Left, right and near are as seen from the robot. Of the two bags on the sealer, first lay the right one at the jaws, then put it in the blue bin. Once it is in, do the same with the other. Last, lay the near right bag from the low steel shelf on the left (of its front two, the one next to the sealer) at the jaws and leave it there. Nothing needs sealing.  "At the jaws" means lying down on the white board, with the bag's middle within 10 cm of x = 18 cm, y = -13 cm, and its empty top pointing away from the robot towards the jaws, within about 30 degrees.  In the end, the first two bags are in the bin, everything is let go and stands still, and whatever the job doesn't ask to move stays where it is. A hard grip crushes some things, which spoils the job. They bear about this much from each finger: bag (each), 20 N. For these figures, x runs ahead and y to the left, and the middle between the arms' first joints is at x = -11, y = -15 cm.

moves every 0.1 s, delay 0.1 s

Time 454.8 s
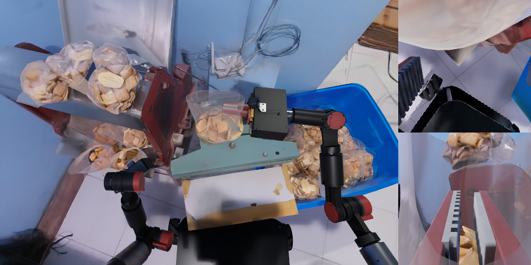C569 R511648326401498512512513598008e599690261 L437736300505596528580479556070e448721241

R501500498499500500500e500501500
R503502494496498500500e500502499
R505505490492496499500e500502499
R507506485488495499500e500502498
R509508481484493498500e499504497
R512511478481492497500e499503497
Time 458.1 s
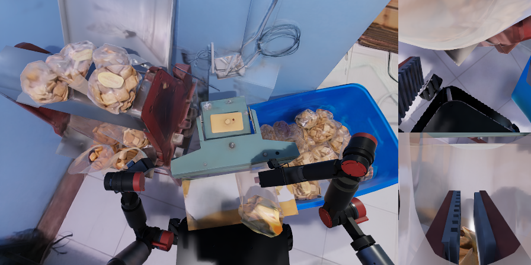C569 R540694284449586504584550520008e595694258 L437736300505596528580479556070e448721241

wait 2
R500503500
R500506501
R500507501
R500507501
R500506501
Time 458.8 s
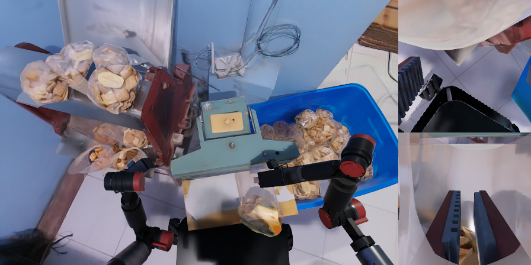C569 R540696285448586504584550520008e596695257 L437736300505596528580479556070e448721241

R500505501
R501504501
R501504501
R500504501
R500503501
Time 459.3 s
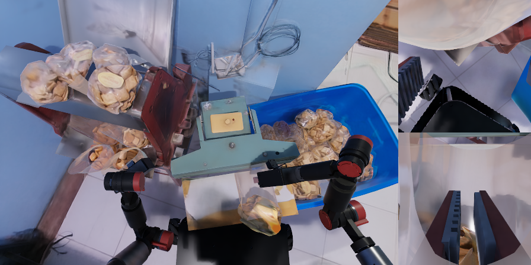C569 R540699285448586504584550520008e596697256 L437736300505596528580479556070e448721241

R500503501
R500503500
R500502500e495501497
R500502500e495501497
R500502500
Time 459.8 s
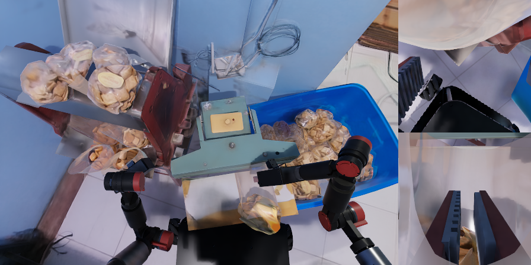C569 R540700286449586505585550520008e596698255 L437736300505596528580479556070e448721241

R500502500
R500503500
R500503500
R500502500
R500502500
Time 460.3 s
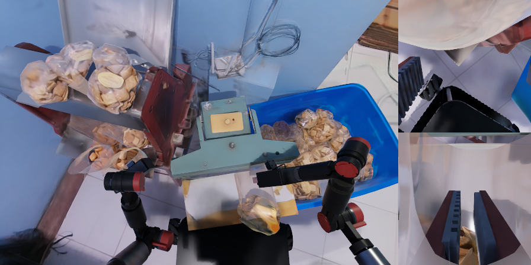C569 R540701285448586504584550520008e596699254 L437736300505596528580479556070e448721241

R500502501
R500503501
hold
R500501500499500500538
R500500500499500500538
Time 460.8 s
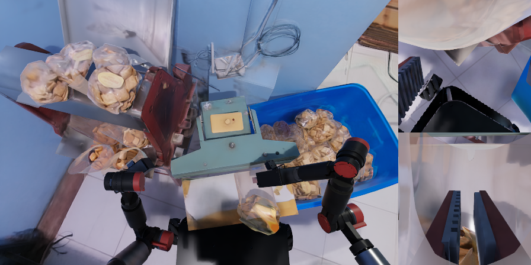C569 R540702286448586504584550520017e596699254 L437736300505596528580479556070e448721241

R500500500500500500529
R500500500501500500517
R500500500500500500505
hold
hold
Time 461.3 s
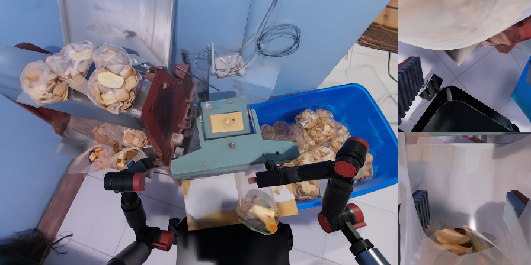C569 R540702286448586504584550520046e596699254 L437736300505596528580479556070e448721241

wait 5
R500500500500500500495
R500500500500500500495
R500500500500500500491
R500500500500500500491
R500500500500500500491
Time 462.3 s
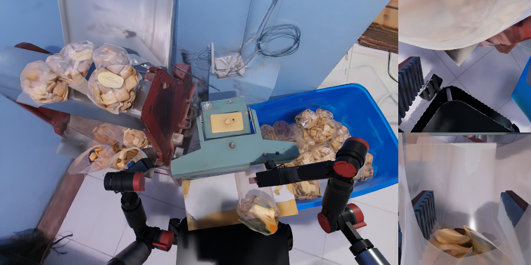C569 R540702286448586504584550520036e596699254 L437736300505596528580479556070e448721241

R500500500500500500491
R500500500500500500491
R501500500500500500491
R500500500500500500491
R500500500500500500491
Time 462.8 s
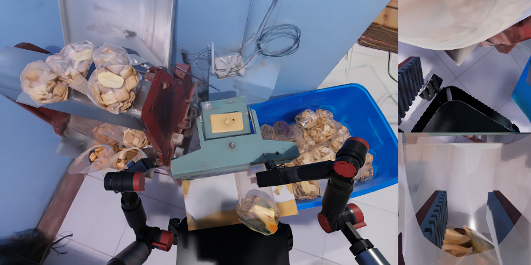C569 R540702286448586504584550520021e596699254 L437736300505596528580479556070e448721241

R500500500500500500491
R500500500500500500492
R500500500500500500493
R500500500500500500494
hold
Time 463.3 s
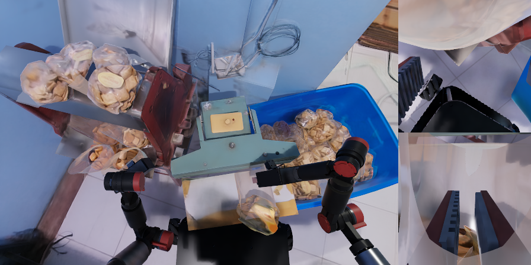C569 R540702286448586504584550520008e596699254 L437736300505596528580479556070e448721241

hold
hold
hold
R501494498
R501489495
R501487495
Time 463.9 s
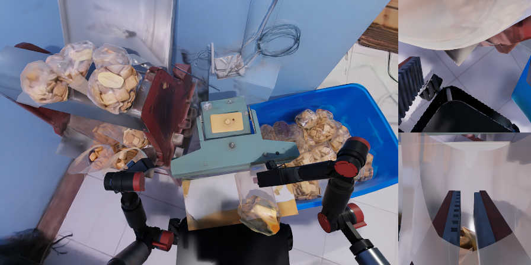C569 R541700285449586504585550519008e596698255 L437736300505596528580479556070e448721241

R500487495
R500492498
R501492497
R501489495
R501488494
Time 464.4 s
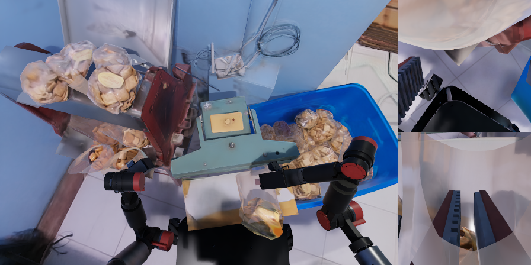C569 R541695282449586504585550519008e594695256 L437736300505596528580479556070e448721241

R501488493
R500493496
R500498499
hold
hold
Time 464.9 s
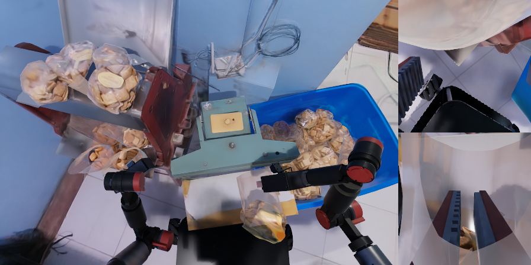C569 R541692281449586504585550520008e593693257 L437736300505596528580479556070e448721241

hold
R501498500501499501500e501500501
R506492501505495504500e505502501
R514485502511492509500e510505502
R522480502516490512500e515509501
R530478501521488513500e519510501
R536478499526488512500e523512501
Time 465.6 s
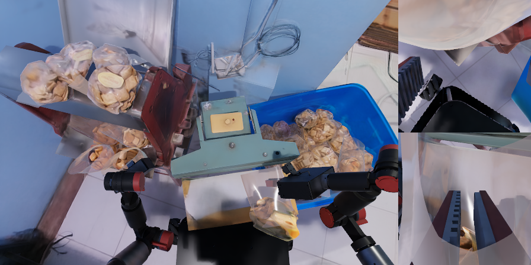C569 R550682281434574515570554547008e599696257 L437736300505596528580479556070e448721241

R541480497531490509500e525512500
R543484495535492505500e526513499
R544489492536494501500e527513497
R541494490535496496500e527512497
R537499490533498492500e526510496
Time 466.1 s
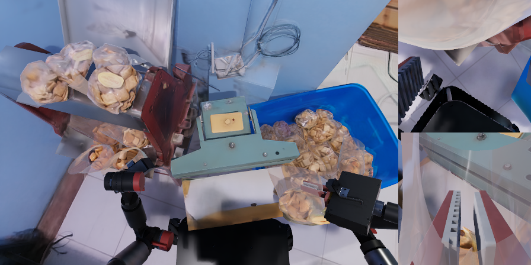C569 R573675276427551544557512581008e612702256 L437736300505596528580479556070e448721241

R531503491530499489500e523509495
R525504492524501489500e519508495
R518504494517501491500e514505496
R510503497510501494500e508504497
R503502499503501498500e503501499
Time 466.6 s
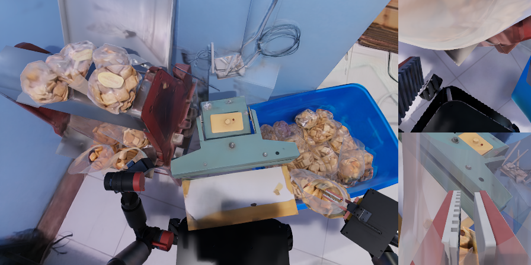C569 R584676272435543563556470577008e621706254 L437736300505596528580479556070e448721241

hold
hold
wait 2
R501498502500500501500e500500500
R503492510498501505500e501501499
R506485520496504510500e501502498
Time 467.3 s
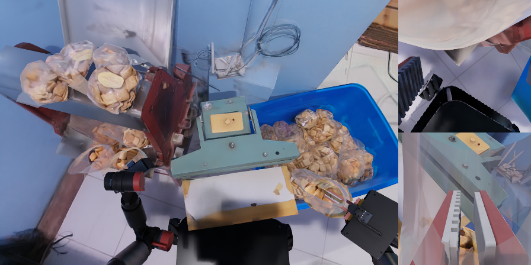C569 R585675274435541564557472577008e622707253 L437736300505596528580479556070e448721241

R512481531494507514500e502503497
R519481543492509516500e502504496
R529485554490512518500e502505495
R539495564488515519500e502506494
R550509572487519517500e502507493
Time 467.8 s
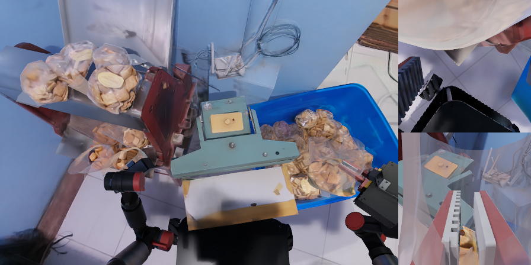C569 R599666299437530571576504565008e622709251 L437736300505596528580479556070e448721241

R560527575485521514500e503507492
R565547573483522511500e503507492
R569568566481523508500e502508491
R568586554480521503500e502508491
R563598539480518499500e503507491
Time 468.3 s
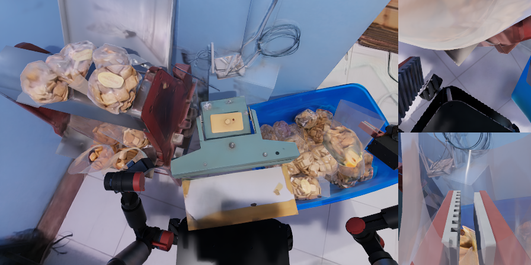C569 R636695335463545581591534523008e624712247 L437736300505596528580479556070e448721241

R558605523479516495500e502507491
R550606508479513493500e502506492
R541599496480509492500e503506492
R532590488482505491500e503505493
R524577484485503491500e501504494
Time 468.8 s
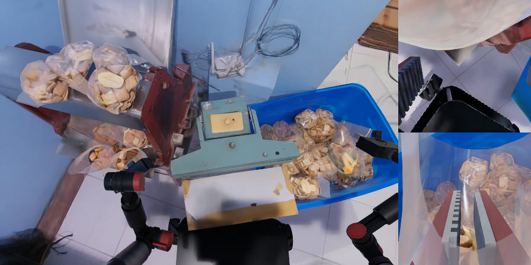C569 R661750338486576564597524492008e625716243 L437736300505596528580479556070e448721241

R517561483488501493500e501503495
R511543486491500495500e502502497
R506525491494500497500e501501498
R502508497e500500500
hold
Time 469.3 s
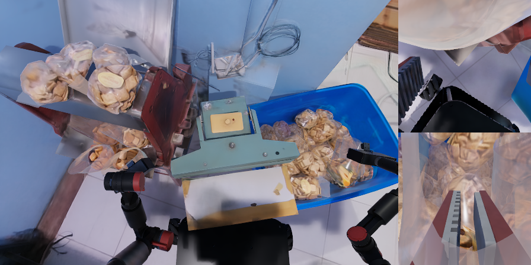C569 R666771332493586551598515488008e626717241 L437736300505596528580479556070e448721241

hold
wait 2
R500502500
R500504500
R500504500
R500504500
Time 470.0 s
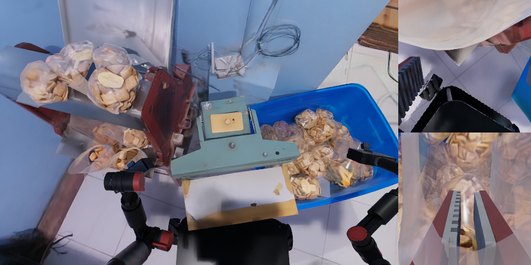C569 R666771332493585552598515488008e626717241 L437736300505596528580479556070e448721241

R500504500
R500504500
R500503500
R500502500
R500502500
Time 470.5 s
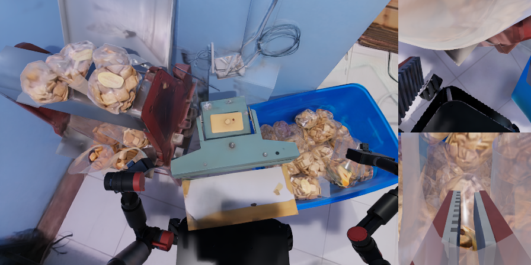C569 R666773333493585552598515488008e626717240 L437736300505596528580479556070e448721241

R500502500
R500502500
R500502500
R500503499
R500503500
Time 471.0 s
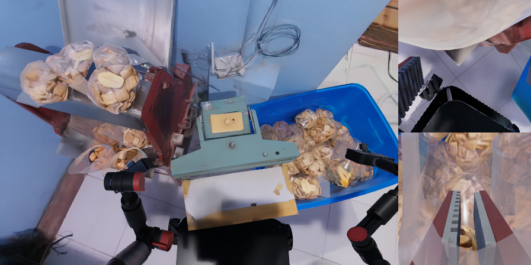C569 R666774332493585552598515488008e626717240 L437736300505596528580479556070e448721241

R500502500
R500502500
R500503500
R500502500
R500501500501500500540
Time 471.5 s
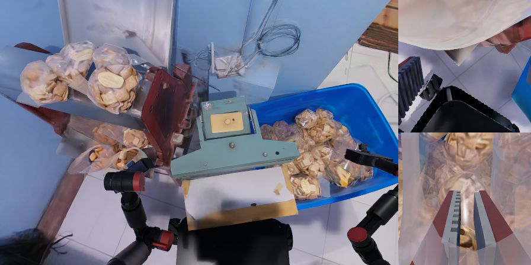C569 R666775332493585552598515488008e626717240 L437736300505596528580479556070e448721241

R500500500501500500540
R499501499500500501540
R500500500500500500540
R500500500500500500529
R500500500500500500517
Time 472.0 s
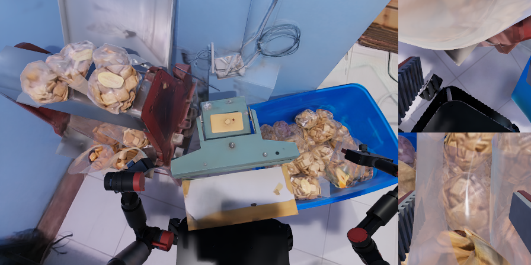C569 R667775332493585552598516488065e626718240 L437736300505596528580479556070e448721241

R500500500500500500505
hold
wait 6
R500493500e500499502
R502474500e500496506
R502456499e500493510
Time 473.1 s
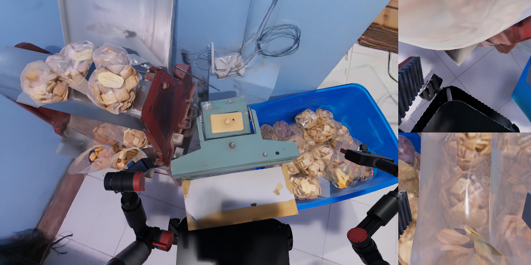C569 R667771332493585552598516488070e626717241 L437736300505596528580479556070e448721241

R501447497e500492512
R500452495e500492511
R499469496e500495507
R499488498e500498503
R500498500
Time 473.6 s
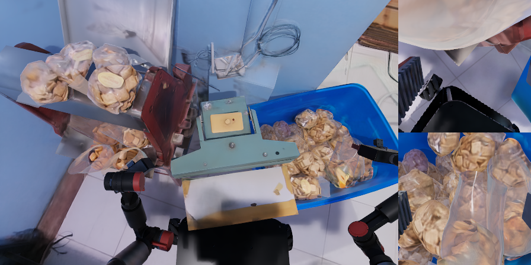C569 R667752330493585552598516488070e626714245 L437736300505596528580479556070e448721241

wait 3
Le500500500
L501500499500503498500e499500500
L503500498501507496500e497500500
L504499497502510495500e497500500
L504497496502513494500e496499501
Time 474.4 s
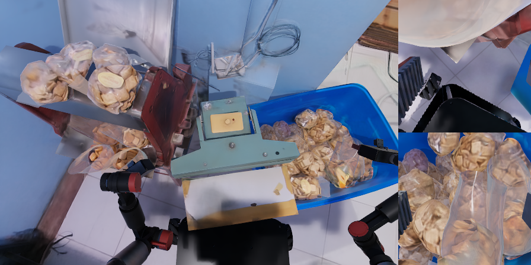C569 R667752330493585552598516488070e626714245 L438737299512595528584475548070e447721241

L505495496504515492500e495499502
L506492496507517492500e495499501
L506489495509519492500e495499501
L506486495511520493500e494499501
L505483495514520494500e494499501
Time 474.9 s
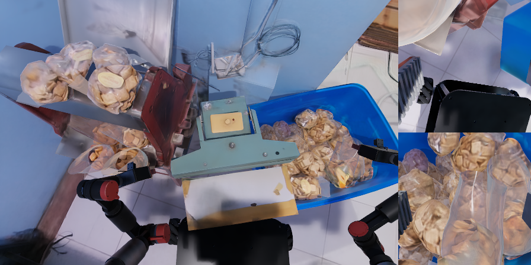C569 R667752330493585552598516488070e626714245 L441732297536587532590458512070e444721242

L505480494517520494500e494499501
L505478493519521496500e495499501
L503476492520520498500e495499501
L503476492521518500500e495499501
L502476491522516502500e497499501
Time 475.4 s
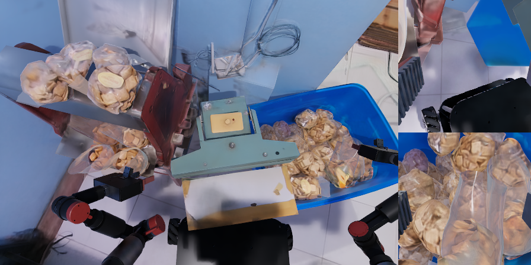C569 R667752330493585552598516488070e626714245 L443720293557570543582457462070e441720243

L502477491522515503500e497498502
L502480491520514504500e497499502
L501482491518512504500e497499502
L500485492516509504500e498499501
L501488494513507504500e499499501
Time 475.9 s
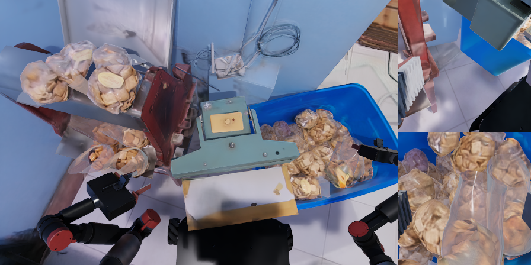C569 R667752330493585552598516488070e626714245 L444709288565556551570482431070e440719244

L501492495509505503500e499499501
L500495497505503502500e499500500
Le500500500
hold
hold
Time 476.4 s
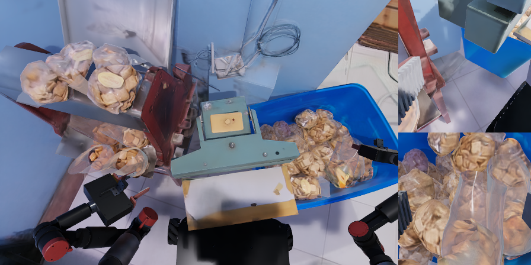C569 R667752330493585552598516488070e626714245 L444707286566553553567490426070e435718245

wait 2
L480497506504498503500e487498502
L435487516511493509500e458491508
L402474519516489514500e436482512
L419474511513490512500e448482508
L465487504506495505500e478491503
L494497501
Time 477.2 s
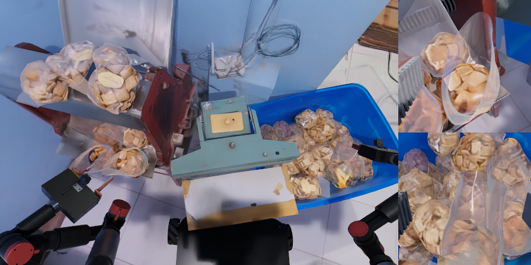C569 R667752330493585552598516488070e626714245 L411698294549550571575516436070e419714248

hold
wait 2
L502506502500500500495
L503511504500500499495
L503513504499500499495e503515480
L503513504e502515477
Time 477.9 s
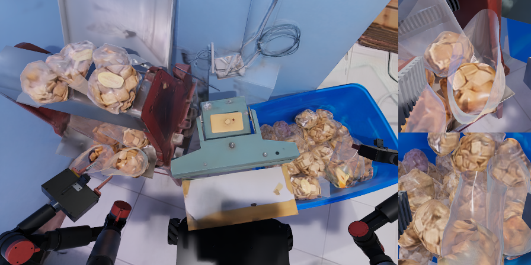C569 R667752330493585552598516488070e626714245 L412701295550549571575516436065e420715246

L503512503
L502511503500500499491
L503512504500500499495
L503513504
L503513504
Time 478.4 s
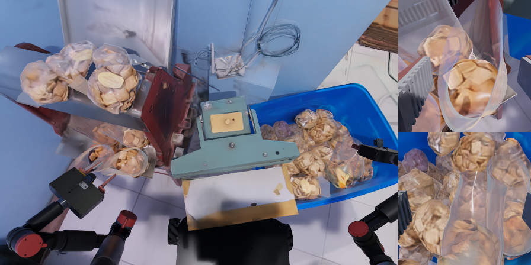C569 R667752330493585552598516488070e626714245 L413707297550549571575515436058e423720239

L503511503
L503511504499500499495
L503512505499500499495
L504512505499500500492
L503511504500500500494
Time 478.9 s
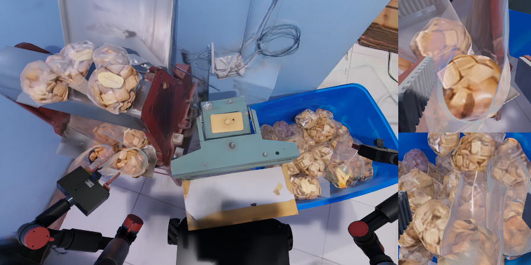C569 R667752330493585552598516488070e626714245 L415714300551550570575514436051e428723236

L503511505500500500491
L504512506499500500493
L504509505
L504508505500500500492
L504510506500500500495
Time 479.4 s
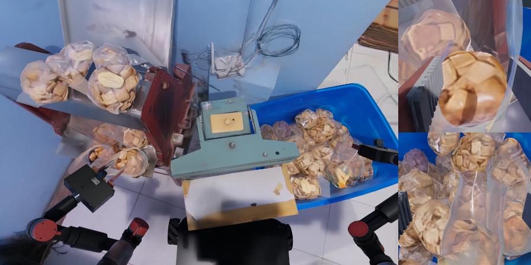C569 R667752330493585552598516488070e626714245 L417719302551550570575514436039e432724234

L503508504
L502503502500500499491
L501501501500500500495
L500500500500500500491
L500500500500500500491
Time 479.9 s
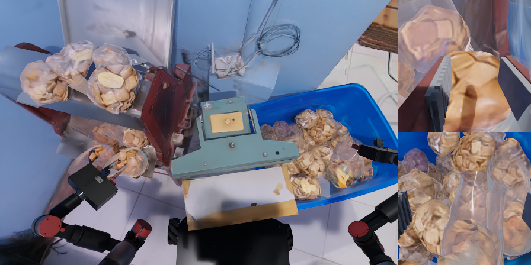C569 R667752330493585552598516488070e626714245 L418721304551550570575514436028e433725233

L500500500500500500491
L500500500500500500491
L500500500500500500491
L500500500500500500491
L500500500500500500493
